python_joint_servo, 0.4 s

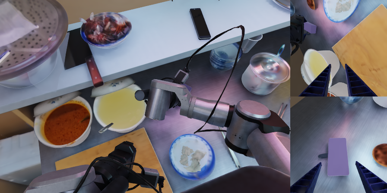R joints -66 -31 58 -70 -23 94 17, 522 -272 67, 39 -59 -71, -83 -55 0, 81. L joints -70 62 -64 -144 50 67 114, 310 14 186, 34 -47 -81, -67 48 -57, 34. Camera 147 35 817, 48 -18 -86, -35 -94 0
right.servo_j([-1.146, -0.542, 1.014, -1.213, -0.395, 1.641, 0.291])
right.gripper.move(0.081)
left.servo_j([-1.228, 1.089, -1.115, -2.508, 0.881, 1.176, 1.994])
left.gripper.move(0.034)

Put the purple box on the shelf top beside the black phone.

right.servo_j([-1.129, -0.478, 1.040, -1.037, -0.362, 1.503, 0.289])
left.gripper.move(0.035)
